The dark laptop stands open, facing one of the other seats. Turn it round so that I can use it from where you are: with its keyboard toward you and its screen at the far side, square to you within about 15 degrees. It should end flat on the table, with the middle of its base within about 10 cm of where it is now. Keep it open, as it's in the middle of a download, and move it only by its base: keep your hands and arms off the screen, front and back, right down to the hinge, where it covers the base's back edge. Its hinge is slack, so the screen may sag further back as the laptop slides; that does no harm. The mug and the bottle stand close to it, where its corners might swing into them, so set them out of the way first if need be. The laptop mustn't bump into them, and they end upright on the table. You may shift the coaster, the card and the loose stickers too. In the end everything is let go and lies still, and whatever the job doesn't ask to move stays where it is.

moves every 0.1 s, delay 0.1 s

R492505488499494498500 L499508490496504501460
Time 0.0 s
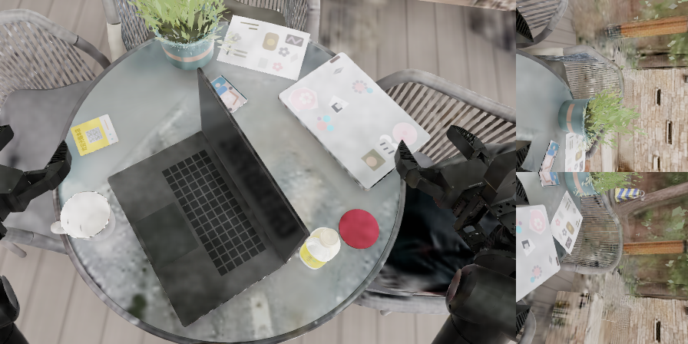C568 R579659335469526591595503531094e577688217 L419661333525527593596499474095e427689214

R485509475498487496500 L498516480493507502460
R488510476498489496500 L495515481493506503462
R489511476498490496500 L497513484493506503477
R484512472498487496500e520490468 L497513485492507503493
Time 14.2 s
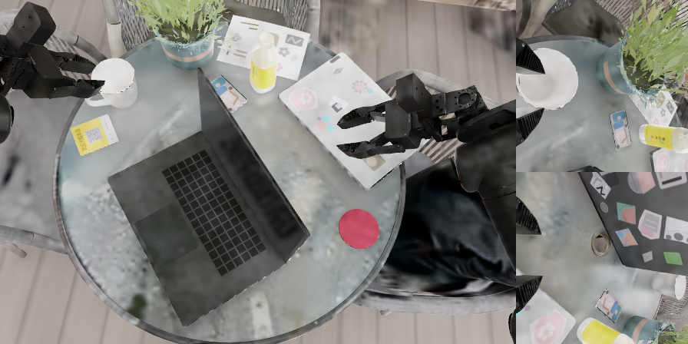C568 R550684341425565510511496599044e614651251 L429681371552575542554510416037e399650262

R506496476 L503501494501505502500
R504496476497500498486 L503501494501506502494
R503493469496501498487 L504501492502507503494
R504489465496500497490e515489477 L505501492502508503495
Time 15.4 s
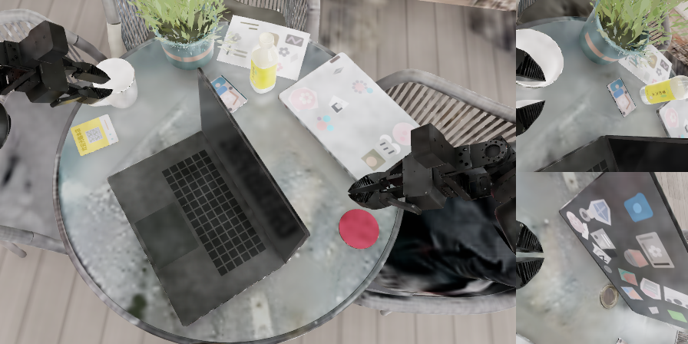C568 R552674306431572504515509598002e630636229 L435680364556576533525522406019e396649259

R491494470498502497500e503498487 L503503493502508503493
R489494467497504496500e500506490 L504503493503510503494
R490495476498502498500 L503504494502508502495
R489496478500502497500 L502504495502508503495
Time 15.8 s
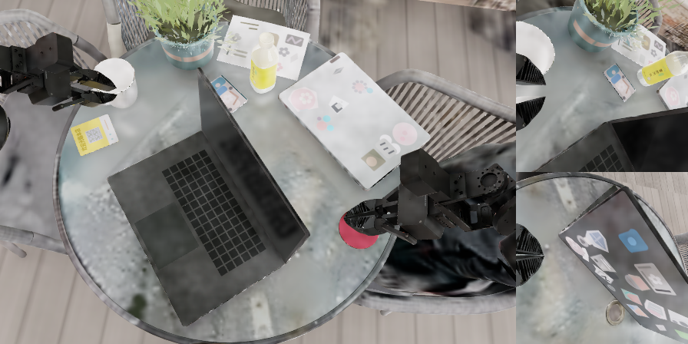C568 R548672294435576504520512597000e631635225 L437681361557577529512526404012e396649259

R485499472498505496500 L504504495502510503500
R486497476499502497500 L503504496501507502500
R488497483500502498500 L505506496502508503495
R487500482500504497500 L507507494503511504500
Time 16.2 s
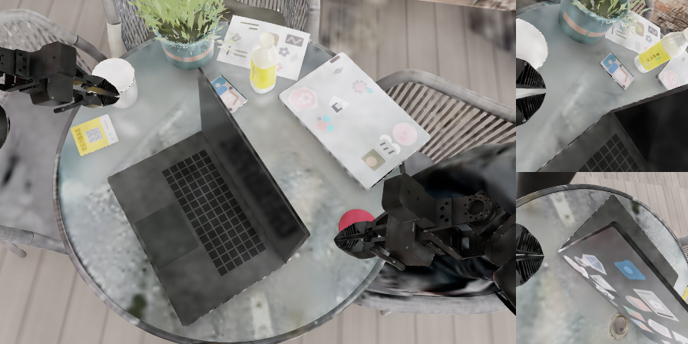C568 R543672285439579505526513596000e630638226 L438682360558578524500530405003e397649260

R484502481500503497500e490514521 L509510494503513503500
R485502485501502497500e499492517 L508511495503513503500
R489503489500504497500 L509513495503512504500
R490504490499504497500 L511514495503512504500
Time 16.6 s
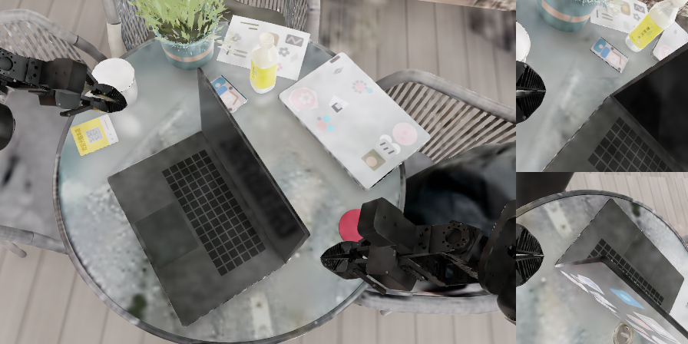C568 R537673277443581508531512594000e628641232 L442686358558579518482534408000e399648263

R489505490499503498500e511466502 L512515494502513504500
R491507490499504497500e512460498 L512516494502513504500
R491510488499504496500 L512516495503512504500
R489510489499503497500 L512516494503512504500
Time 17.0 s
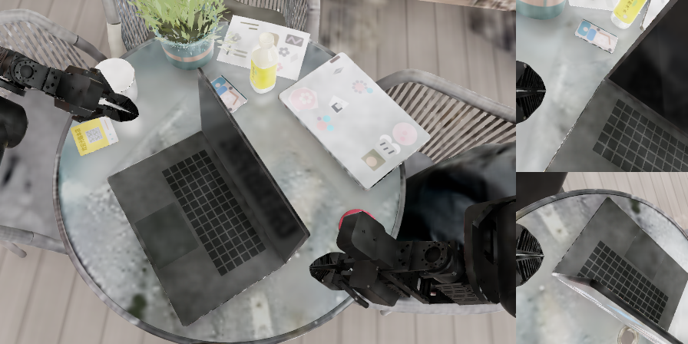C568 R532675274446583512537511592000e630631235 L447692356556582512464537415000e403648266

R487511489499503498500 L513515494503512504500
R486512489499504498500e495503513 L512515495504512505500
R485514489499504497500 L511514496504512505500
R485516489499504497500 L510512495503513504500
